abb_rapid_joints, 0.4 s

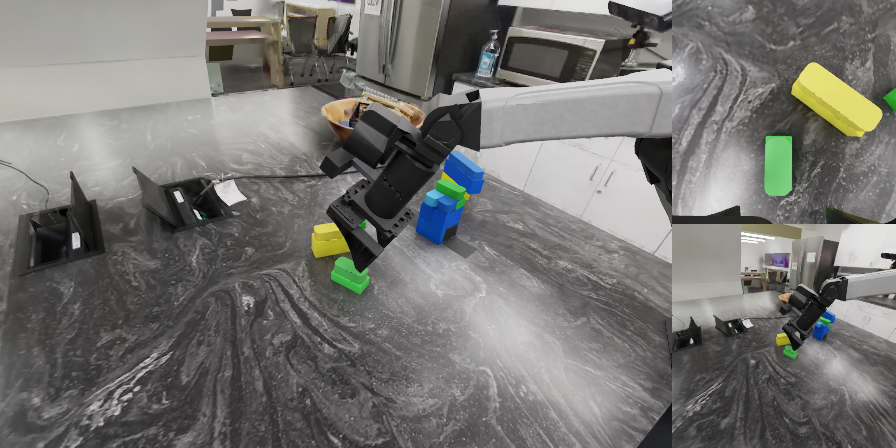R joints 18 128 115 -51 8 17, 483 147 80, 45 0 -89, -1 -100 0, 74. Camera 298 563 454, 43 -69 -58, -83 -56 5
MoveAbsJ [18.2,128.2,115.3,-51.1,8.2,16.7], vmax, fine, tool0;
g_MoveTo 74.0;

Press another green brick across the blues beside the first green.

MoveAbsJ [18.6,129.5,117.7,-51.6,8.6,17.0], vmax, fine, tool0;
g_MoveTo 73.5;
